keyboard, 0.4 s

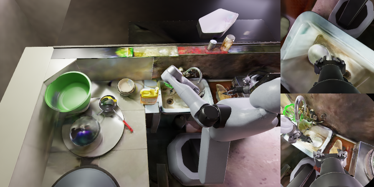R 747 1180 698, -27 86 43, 85 0 53, 89. L 490 1415 703, 17 98 11, -76 20 -61, 28. Camera 1486, 0 87 50, 100 0 0

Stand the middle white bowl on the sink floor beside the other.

L> a20 r45 s10 l1
